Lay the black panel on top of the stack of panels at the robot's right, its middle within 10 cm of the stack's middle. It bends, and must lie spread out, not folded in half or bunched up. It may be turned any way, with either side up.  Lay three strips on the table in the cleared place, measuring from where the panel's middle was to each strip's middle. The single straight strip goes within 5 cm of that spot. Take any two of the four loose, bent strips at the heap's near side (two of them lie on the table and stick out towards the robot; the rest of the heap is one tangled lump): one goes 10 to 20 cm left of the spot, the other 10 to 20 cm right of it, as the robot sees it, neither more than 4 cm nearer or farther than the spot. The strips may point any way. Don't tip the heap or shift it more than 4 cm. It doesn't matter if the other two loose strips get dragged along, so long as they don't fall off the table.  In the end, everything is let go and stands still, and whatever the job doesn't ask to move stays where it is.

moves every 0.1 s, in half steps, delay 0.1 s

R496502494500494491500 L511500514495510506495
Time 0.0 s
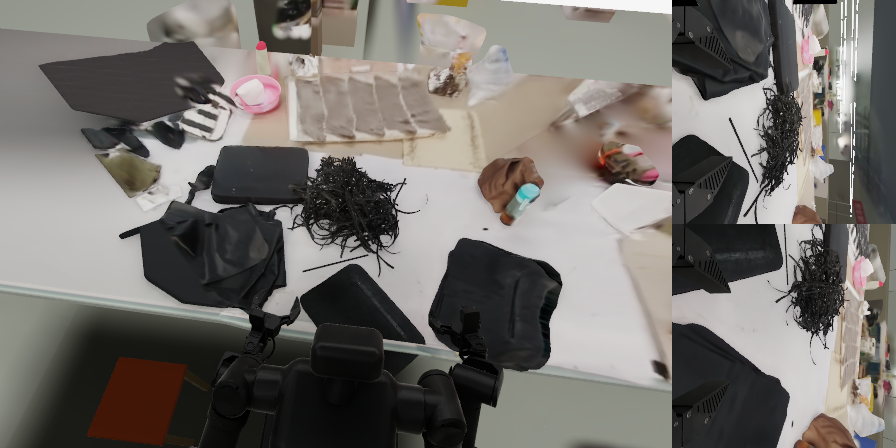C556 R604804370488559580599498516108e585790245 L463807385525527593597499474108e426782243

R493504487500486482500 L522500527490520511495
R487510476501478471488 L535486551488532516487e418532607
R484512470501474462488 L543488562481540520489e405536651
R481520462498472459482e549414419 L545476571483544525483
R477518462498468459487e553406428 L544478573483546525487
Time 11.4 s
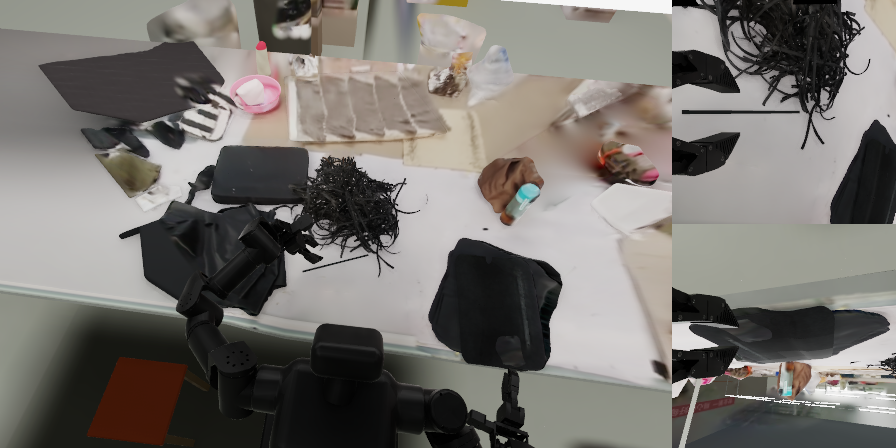C556 R658822320536530589510405528026e603741214 L493807422555582516529499404055e411761346

R490456560496516545500
R489448566497516546500
R491448567498516548500
R482452572498516548500
R472452580497516547500
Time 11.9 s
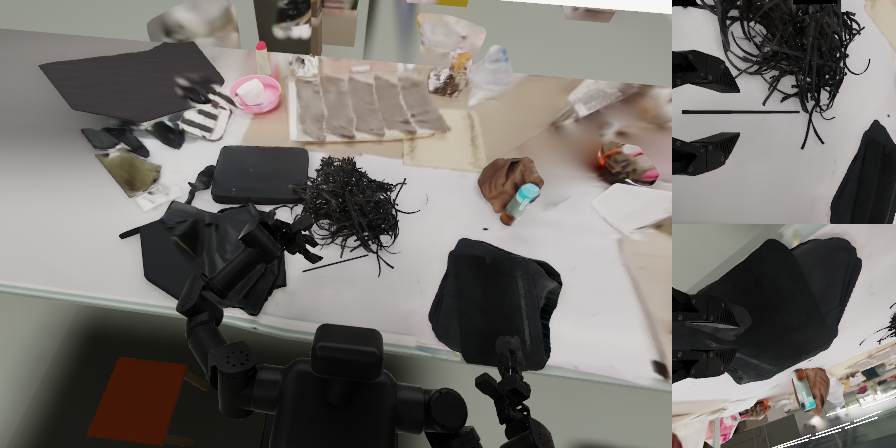C556 R656813335532549581555421527026e605738215 L493807422555582516529499404055e411761346

R439468591499512542500
R415480599501510534500
R396500593499506529505
R389504588502504523505
R388510583501504521506e532586574
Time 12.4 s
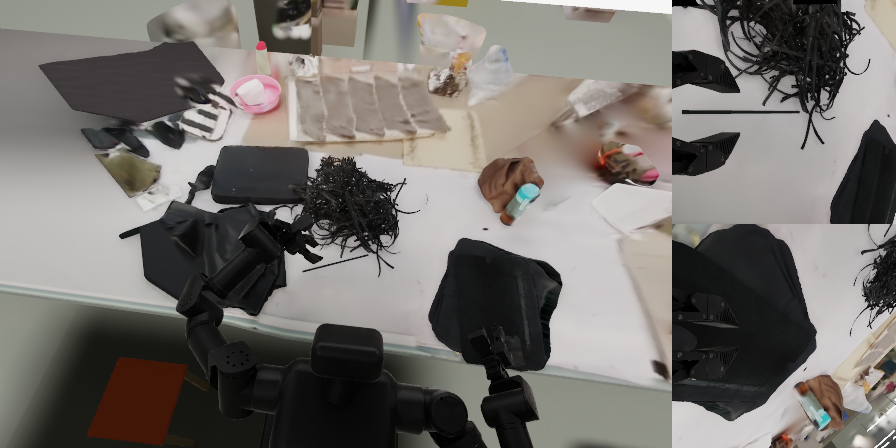C556 R639810355523561576581444520028e613748224 L493807422555582516529499404055e411761346

R387510584501504521500e527596589
R385506588502504523500
R385506588503504521500
R388504590503504521500
R387506589502504523500
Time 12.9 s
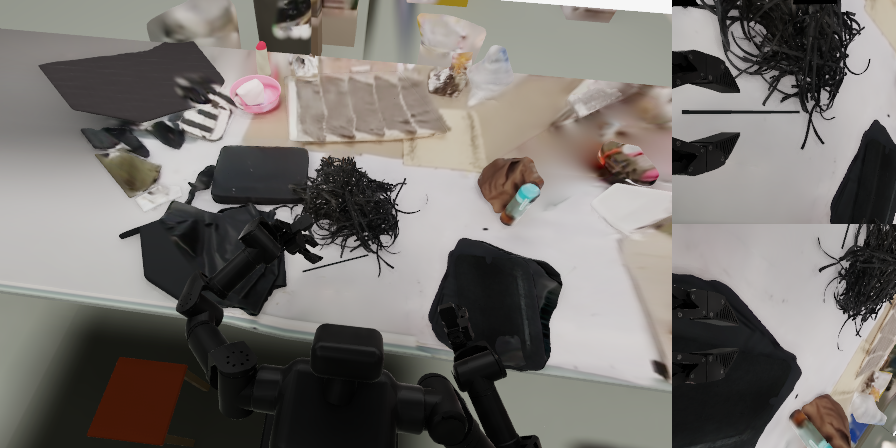C556 R609816376515567573592463515033e615774251 L493807422555582516529499404055e411761346

R389506588503504521506
R386508586503504521506
R387510584500506522507
R388510583499504524500
R388510583499504524505e419532596
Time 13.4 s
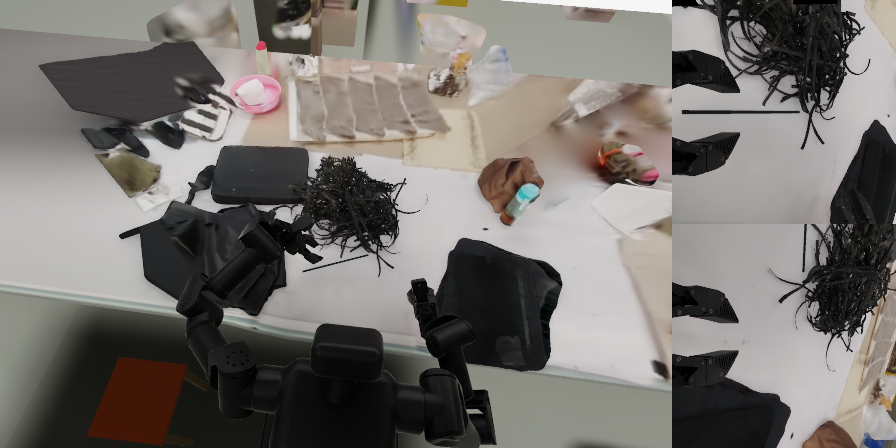C556 R585820394508569572597479509039e600792277 L493807422555582516529499404055e411761346

R389514579498506521500
R396512575499506520500
R400510571501504521500
R427508553499502515500e472496547
R449506535500502509500e494492535
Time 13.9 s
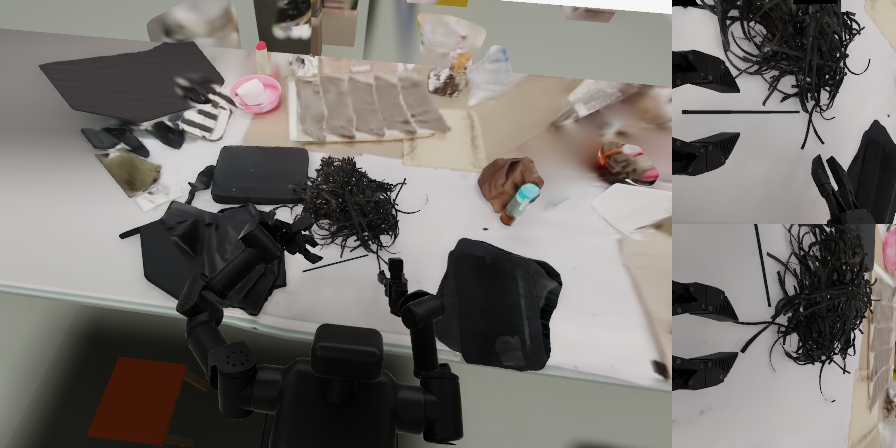C556 R560824412499571571600497504043e581797295 L493807422555582516529499404055e411761346

R479500519
R491500504
hold
hold
R496514521499500502492
R497530538499502502492
